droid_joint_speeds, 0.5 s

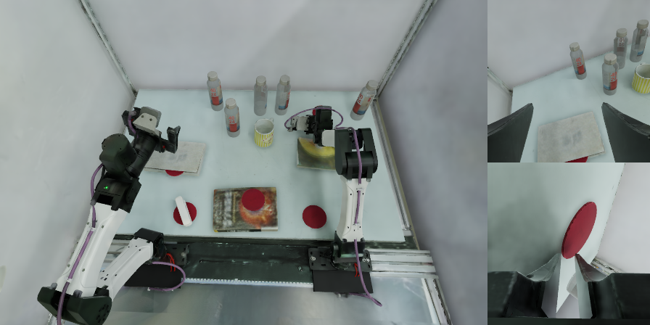R joints 3 132 79 17 4 -86, 587 -313 18, 81 -2 -59, 59 -2 81, 19. L joints -12 44 49 -8 3 14, 301 248 347, 97 -25 -3, -25 -94 -23, 87. Camera -175 -24 950, 50 5 -86, 4 -100 -3

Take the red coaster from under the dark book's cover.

[-0.03, -0.33, -0.02, -0.34, -0.10, 0.14, 0.58, -0.46, 0.10, 0.06, -0.37, -0.28, -0.08, 0.00]
